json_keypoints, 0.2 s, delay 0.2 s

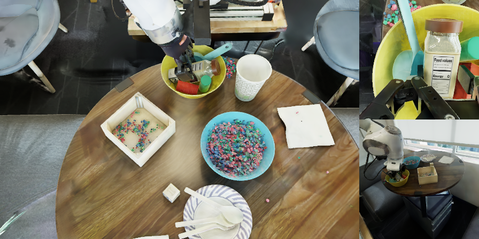R 447 -60 52, 2 39 -92, 100 -3 0, 52. Camera 938 -98 728, -45 0 -89, 0 100 0
{"arm": {"points": [444.7, -106.8, 162.5, 410.7, -58.6, 51.9, 482.7, -61.0, 52.2]}}

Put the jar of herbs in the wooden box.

{"arm": {"points": [443.8, -107.2, 164.1, 409.8, -58.8, 53.6, 482.2, -61.4, 53.9]}}
